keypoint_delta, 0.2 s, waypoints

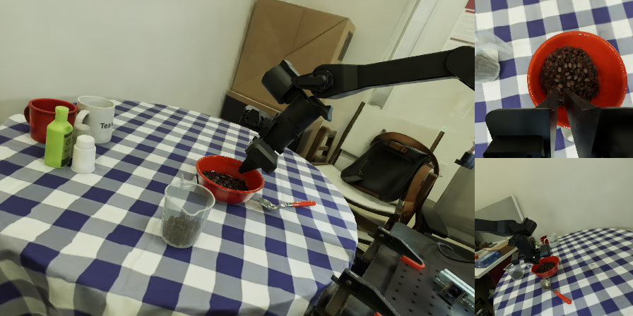R 90 248 547, -42 90 9, 23 2 97, 6. Camera 338, 12 38 92, 96 -29 0

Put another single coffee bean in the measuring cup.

R442484434518508502518508493
